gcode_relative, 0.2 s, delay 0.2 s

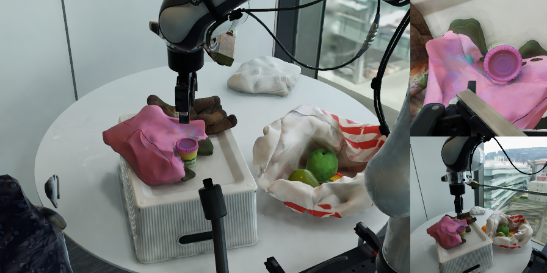R 528 180 292, -1 0 -100, -85 53 1, 69. Camera -501 641 1017, 73 -36 -57, -44 -90 0

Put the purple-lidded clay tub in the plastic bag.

G91 G1 X-1.5 Y0.8 Z-19.6 A0.0 B0.0 C0.0 S68.8
